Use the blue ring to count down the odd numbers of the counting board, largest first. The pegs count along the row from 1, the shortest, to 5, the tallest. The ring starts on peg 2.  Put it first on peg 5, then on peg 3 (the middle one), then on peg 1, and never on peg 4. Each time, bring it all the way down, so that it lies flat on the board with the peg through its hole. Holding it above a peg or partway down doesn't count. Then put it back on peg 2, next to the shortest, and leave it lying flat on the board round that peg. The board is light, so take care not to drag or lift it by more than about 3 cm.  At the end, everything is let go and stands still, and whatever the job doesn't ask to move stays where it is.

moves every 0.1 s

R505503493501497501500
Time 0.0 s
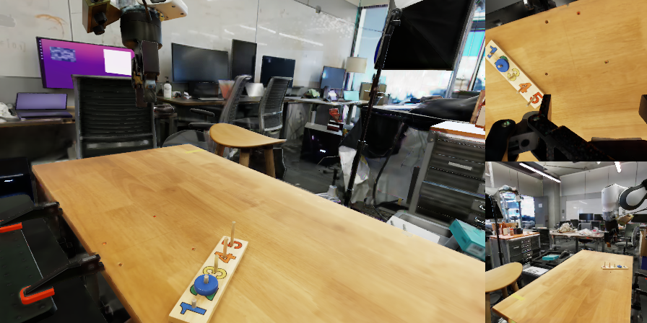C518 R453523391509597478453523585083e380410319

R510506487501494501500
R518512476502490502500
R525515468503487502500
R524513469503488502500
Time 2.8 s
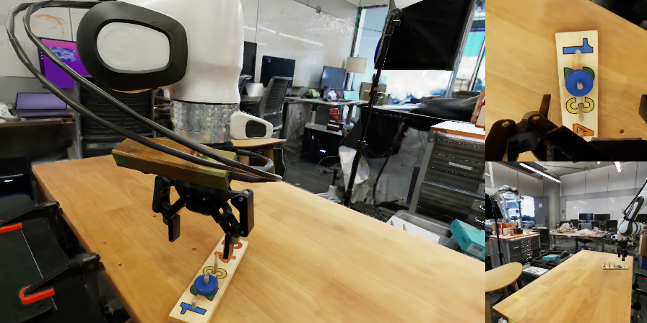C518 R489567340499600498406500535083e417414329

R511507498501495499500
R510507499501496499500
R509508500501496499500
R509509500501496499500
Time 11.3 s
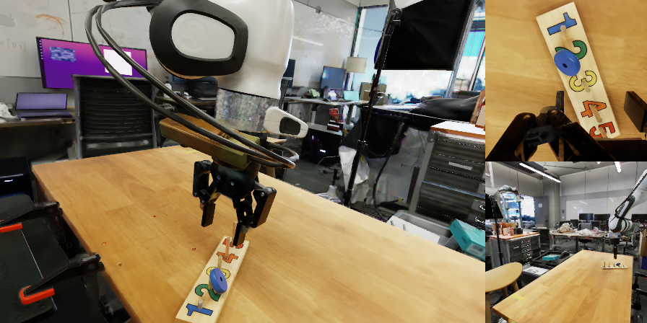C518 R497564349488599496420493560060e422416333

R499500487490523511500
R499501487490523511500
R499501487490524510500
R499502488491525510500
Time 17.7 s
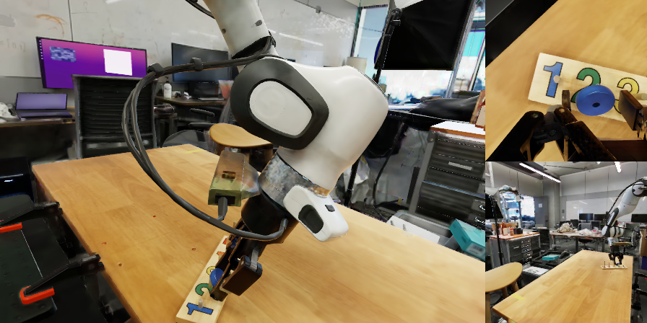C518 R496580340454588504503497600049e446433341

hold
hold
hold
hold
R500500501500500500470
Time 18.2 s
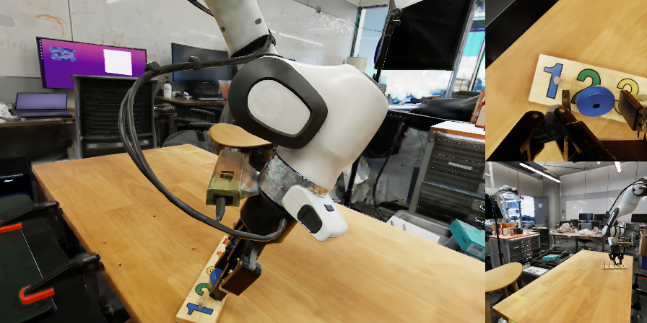C518 R496580340454589505503496600048e445433341

R500500500500500500470
R500500500500500500473
R500500500500500500481
R500500500500500500482
R500500500500500500482
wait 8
R500499500
R500497500
R499492500
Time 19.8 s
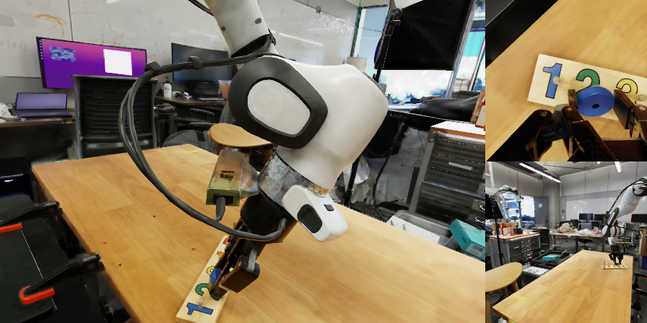C518 R496579340454589505503496600038e445432341

R499488500
R498483500
R497478499
R499476498
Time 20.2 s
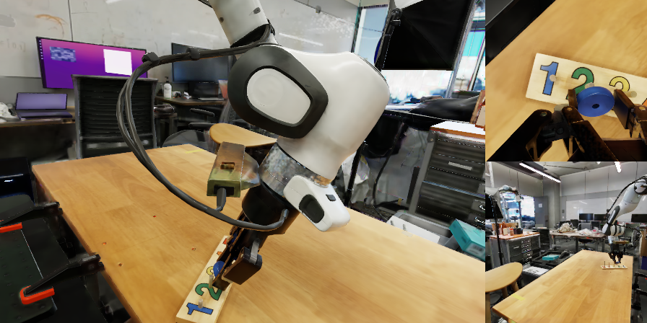C518 R497576341456589506503495600038e443430340

R500475496
R506479492497500495490
R511484489496501488490
R515491488496501482490
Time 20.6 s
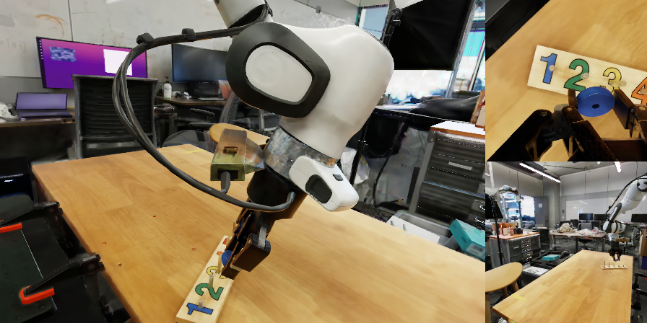C518 R501571341463593507503494600038e439427338

R515496488495501479490
R514500490495501478490
R513504492495501477490
R512508493495501477490
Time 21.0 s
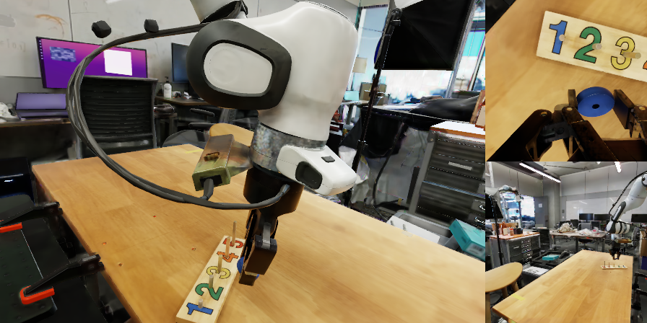C518 R508572338486599505502496600038e435423336

R511511495496501477490
R509514497497501477490
R508517499497500477490
R506518499498499479490
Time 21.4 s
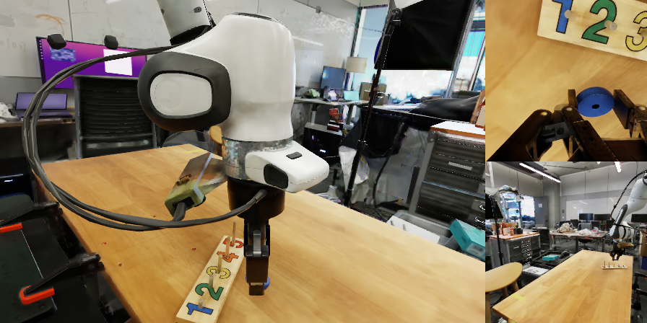C518 R511575337512599502503498600038e434423336

R504519498498499482490
R504519495498499485490
R504515495498500491490
R505515496498500491490
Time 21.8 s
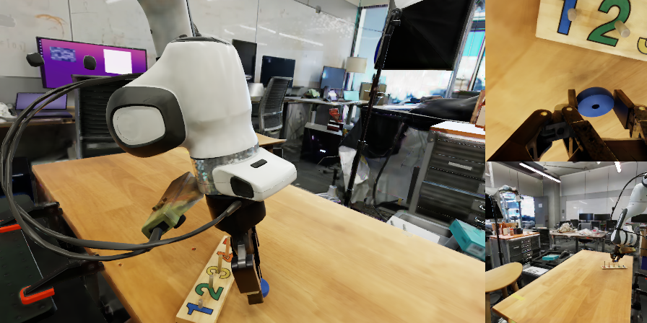C518 R512579336528596500503499600038e439425334

R506514499498499490490
R505516501499499488490
R502516501499499491490
R501517501500499495490
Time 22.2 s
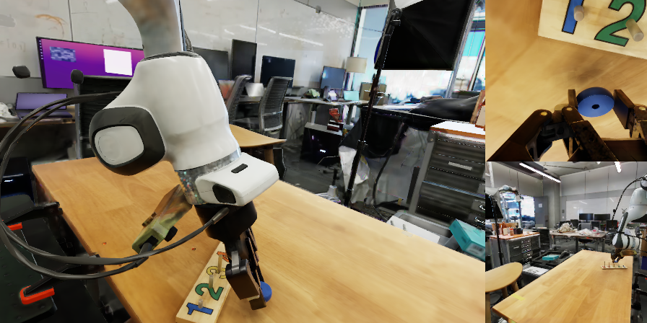C518 R513580335539592498502501600038e444429330

R502516502
R503513504
R503510505
R503509506
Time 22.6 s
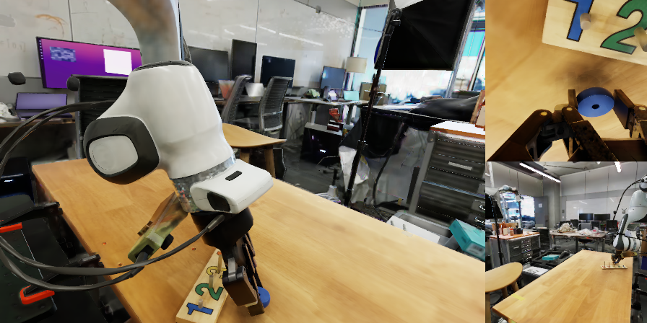C518 R512582335540592498502501600038e446431329

R503509506
R503509505
R503509505
R503508504
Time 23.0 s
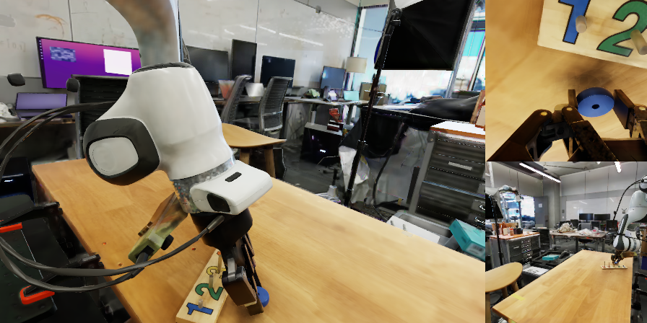C518 R512582336540592499501501600038e446431329

R504506502
R505504501
R504502500
R502500499
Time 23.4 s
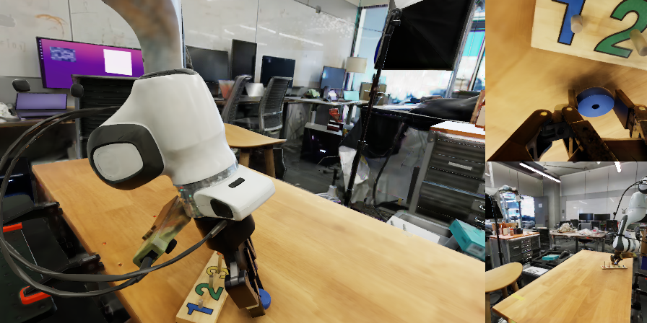C518 R513584336539592499502500600038e448432329

hold
hold
hold
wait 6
R499499500500500500518
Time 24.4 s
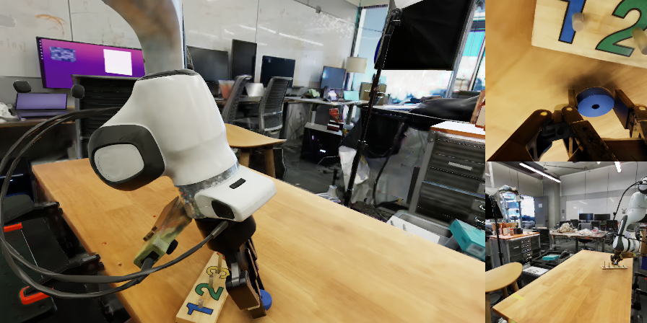C518 R514584336540592499502500600038e448433329

R499499500500500500518
R499499500500500500518
R499499500500500500511
hold
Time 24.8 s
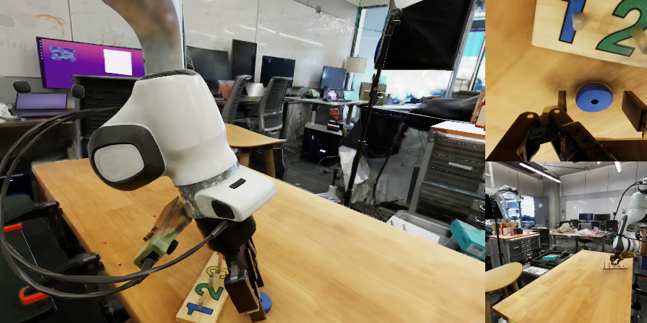C518 R514584336540592499502500600056e448433329

hold
hold
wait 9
R500500501498493502494
R500499501497486504494
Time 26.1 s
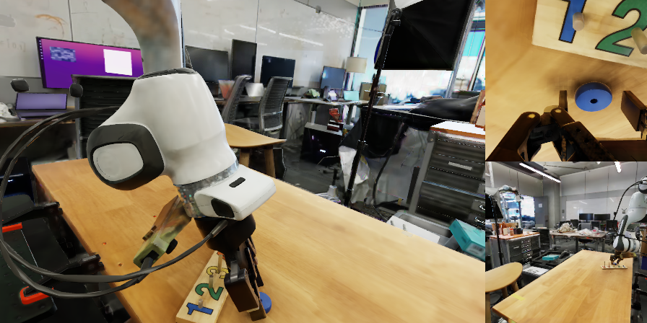C518 R513584336540592500500500600052e448432329

R500499500496480506495
R499499499495477508500
R499498498494475508500
R500498498494475508500
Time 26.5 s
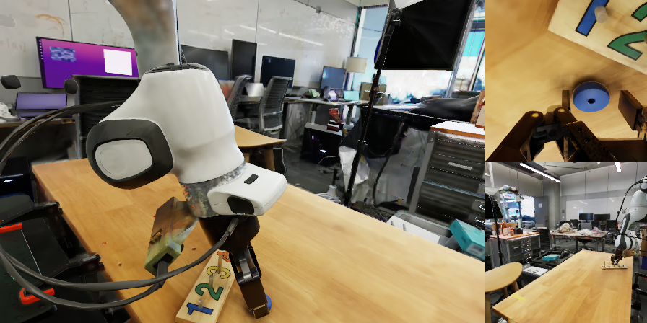C518 R513584337534594503479504598050e446430327

R501498499495475508500
R503499499495474508500
R504500498495474508500
R506500497495474508500
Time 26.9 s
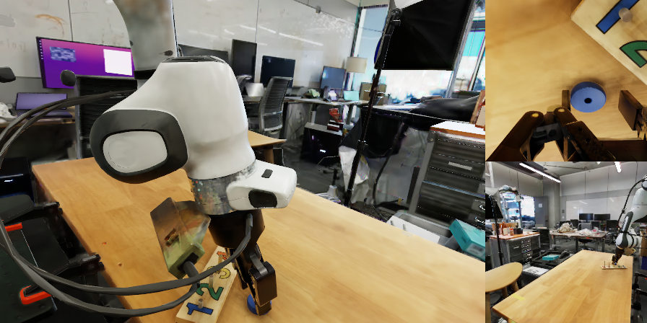C518 R512583337527596506457507590050e443428325

R506501497495474508500
R506502498495474507500
R506502498495474507500
R506502499495474507500
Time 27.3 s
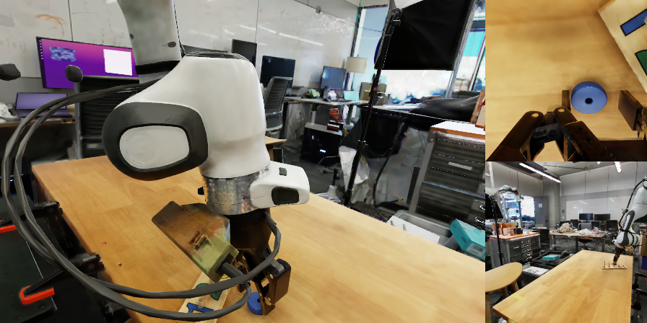C518 R512583337519598507436508577050e443427323

R506502499495474508500
R506502499495475508500
R506502499495475508500
R506502499495474507500
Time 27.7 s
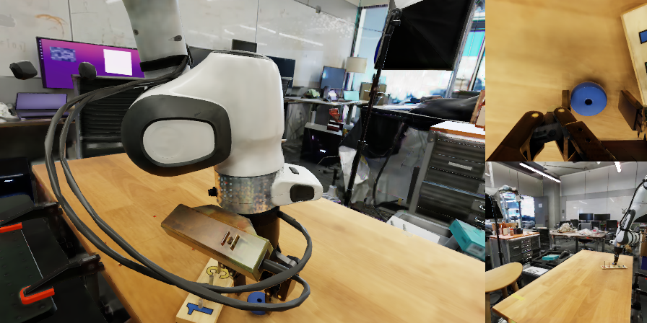C518 R512584337511599505420506559050e443427322

R506502499495474507500
R506502499495474507500
R506503500495474508500
R507503500496474508500
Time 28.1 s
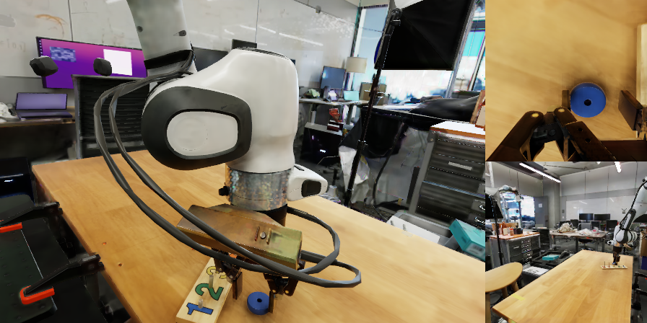C518 R511584336505600501408504538050e443427322

R507504501497481506500
R508505502499488504500
R507506503500493503500
R506506503501495503500
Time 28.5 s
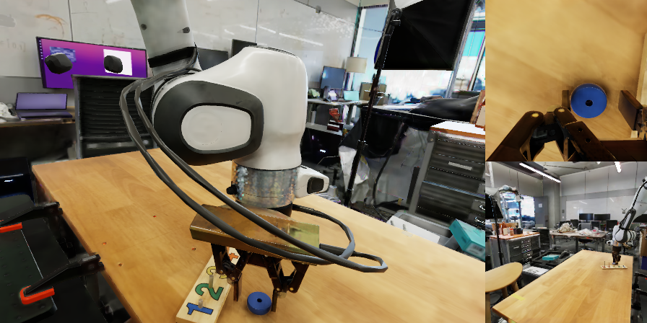C518 R511583335502600499404503528050e443428322

R506506504501496503500
R507506504501497502500
R507505503501498502500
R505504502
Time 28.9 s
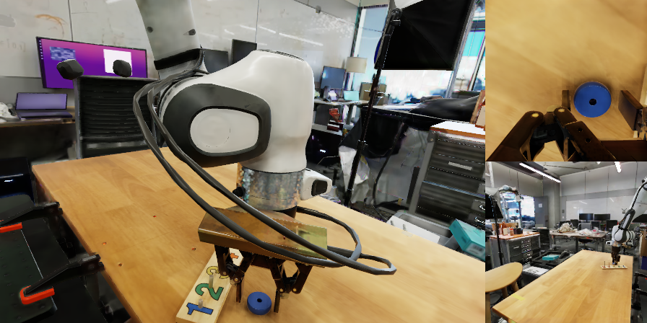C518 R513584336501600499403501526050e444428322

R502503501
hold
hold
R498498501
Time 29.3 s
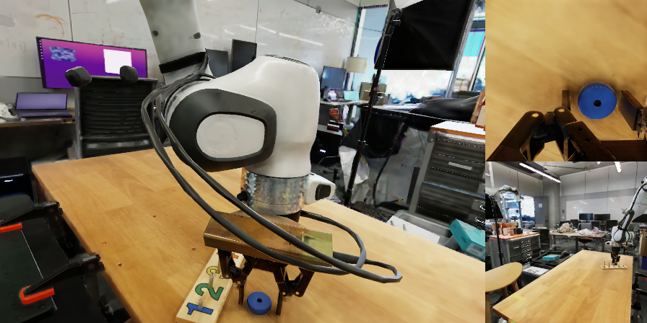C518 R513586336500600499403500525050e445430321

R498498501
R498498501
R499498500
R499498500
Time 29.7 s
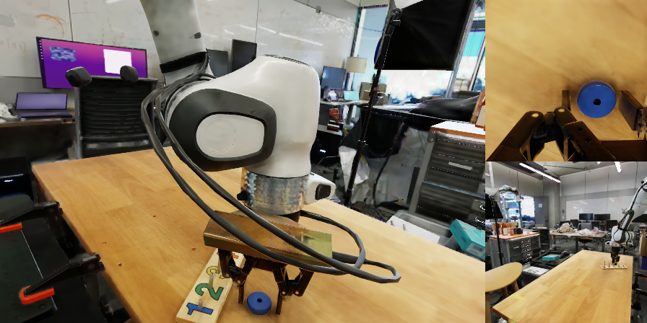C518 R513586336500600500403500525050e445430321

R499498500
R499498500
R499498500
R499498500500500500470
R499498500500500500470
R498498500500500500473
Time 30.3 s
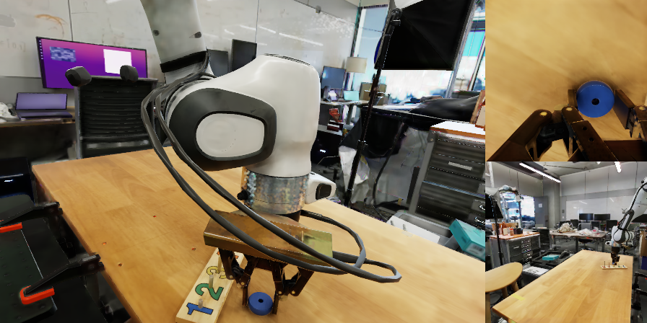C518 R514585336500600500403500525038e445430321

R498499500500500500482
R498499500500500500482
R498500500500500500482
R498500500
hold
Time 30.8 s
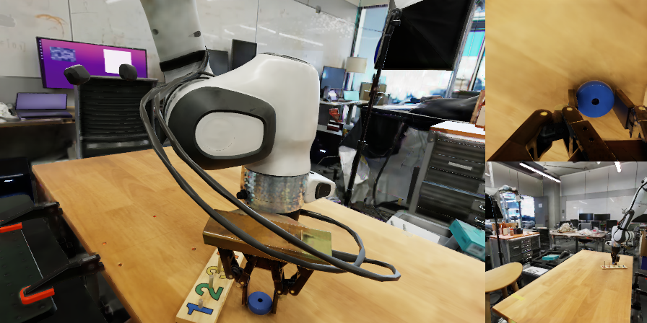C518 R513585336500600500403500525038e445429321

hold
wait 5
R500497500
R499495500
R498485500
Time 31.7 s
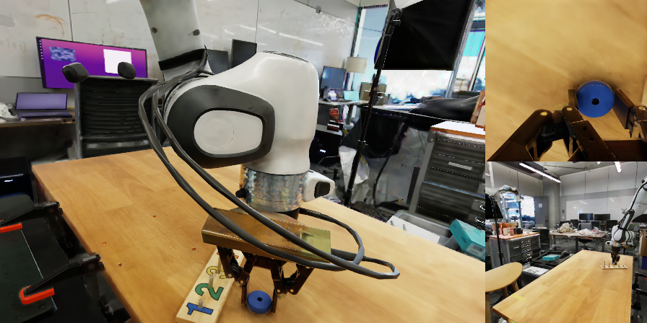C518 R513584336500600500403500525038e444428321

R497475500
R494462507
R492452513
R487450528
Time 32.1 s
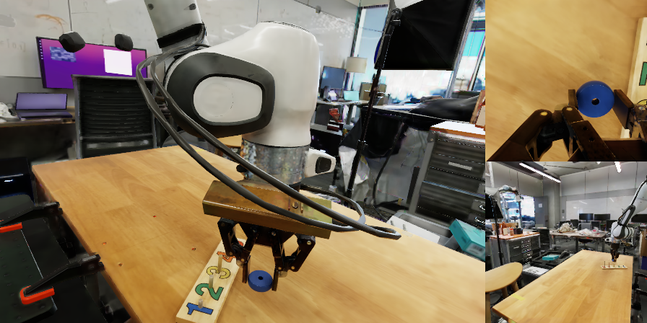C518 R513575340500600500403500525038e438424322

R483452540
R480464546
R480476547
R481486544
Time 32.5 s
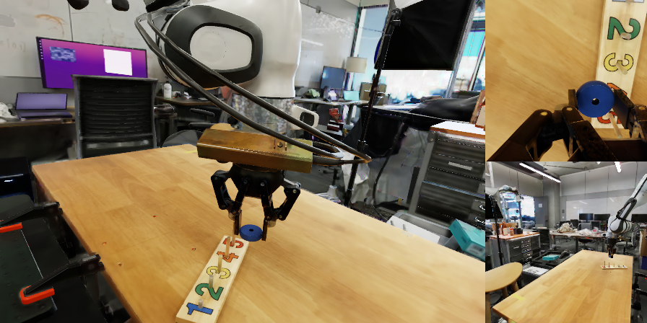C518 R508564354500600501403500523038e428418326

R484494539
R488499533499503501490
R491502527499503501490
R494502522499503500490
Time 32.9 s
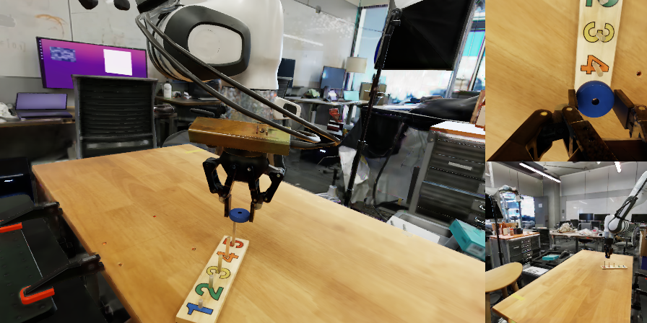C518 R503563364500600501403500523038e426417329

R497503516499503500490
R498504513499503500490
R499506511499503500490
R500507510
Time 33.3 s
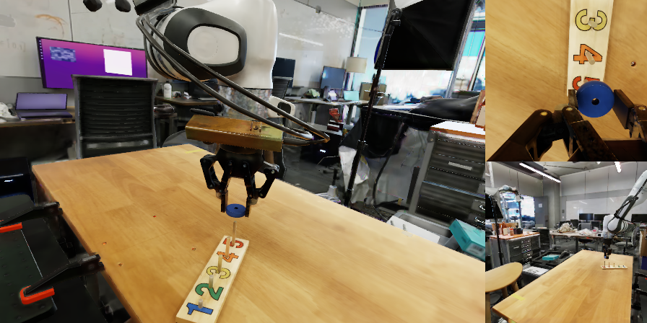C518 R502563368500600501403499523038e426417330

R500509510
R502509509
R503510508
R504512507
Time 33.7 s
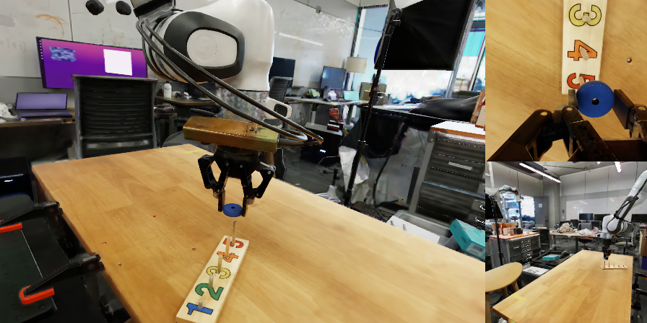C518 R500564369499600500403499524038e426418331

R506510505
R507509505
R508507504
R509506504
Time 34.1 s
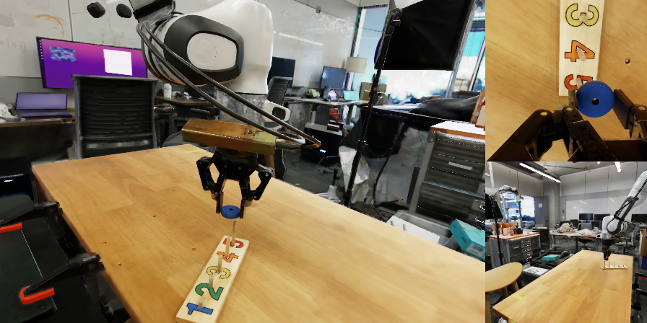C518 R499565370498600500403498524038e427418331

R509506504
R509506504
R509505504
R508504504
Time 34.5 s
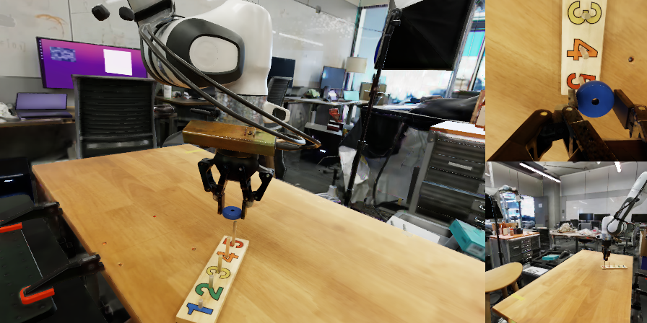C518 R500566370499600500403499525038e428418331

R506503502
R504501500
hold
hold
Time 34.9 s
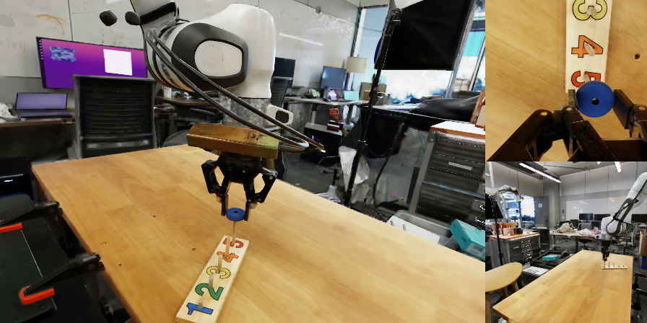C518 R502567371500600500403500526038e430419331

hold
R499499499
R498499499
R499499499
R499499499
R499499499
R499499499
R499499499
R499502499
R499505499
R499506499
R499506500
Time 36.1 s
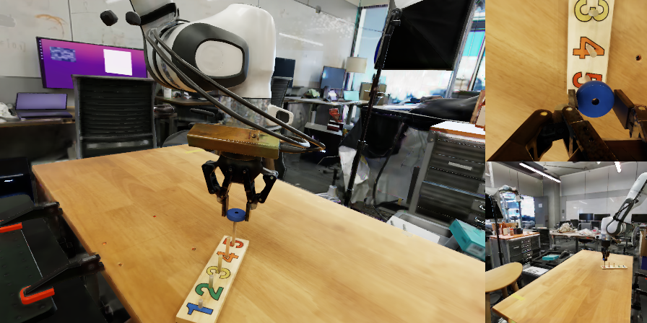C518 R502567370500600499403500525038e430419331

R498506500
R498505501
R498504501
R498504501
R498504501
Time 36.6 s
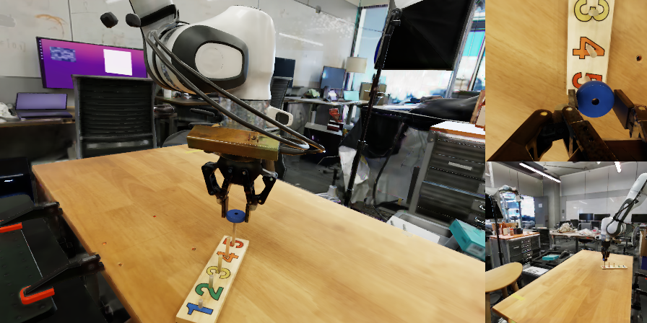C518 R502568371500600500403500525038e430420332

R499503500
hold
hold
hold
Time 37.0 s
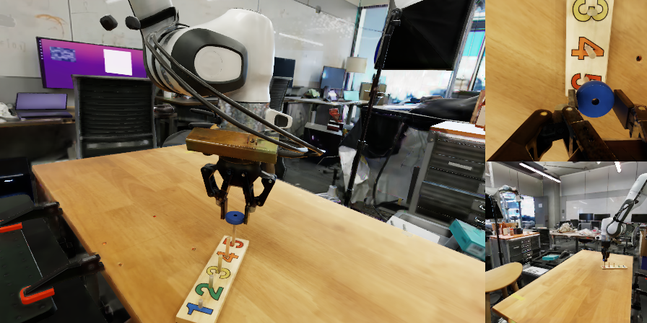C518 R502569371500600500403500525038e431420332

hold
R501500500
R501501500
R501502500
R501503500
R501505501
R500506501
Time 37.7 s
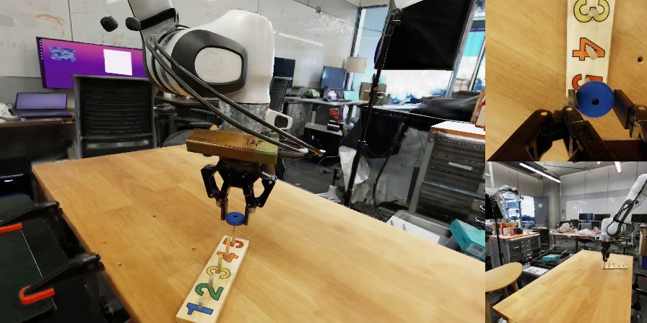C518 R502569370500600500403500525038e431420332

R500509501
R500511501
R500516501
R500519501
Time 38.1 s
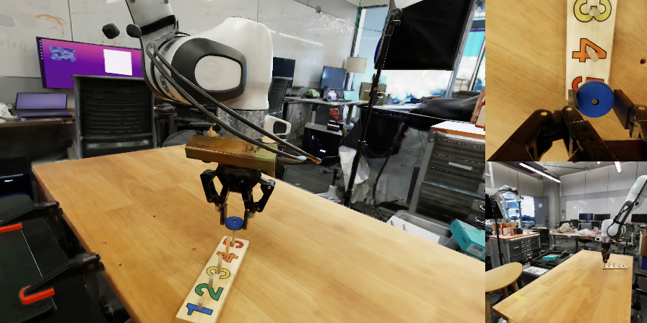C518 R502572370500600500403500525038e433421332

R501521501
R501520501
R502518501
R503515502
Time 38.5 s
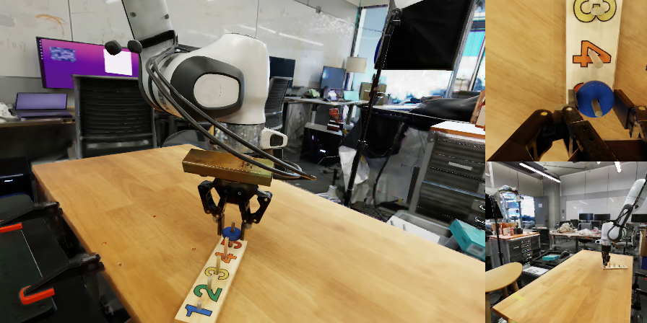C518 R501578370500600500403500525038e437424333

R504509502
R505508502
R505508502
R505508502
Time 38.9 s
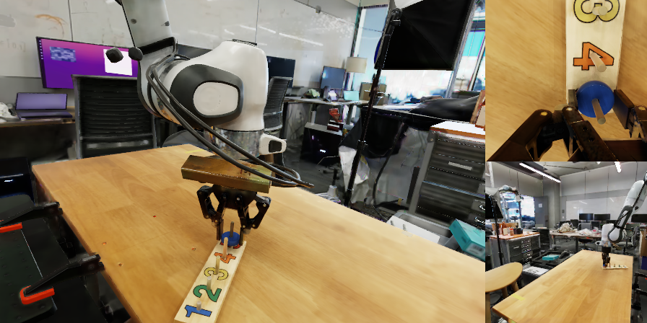C518 R500580370500600500403500525038e439425333

R505508503
R505507503
R506505503
R506503503
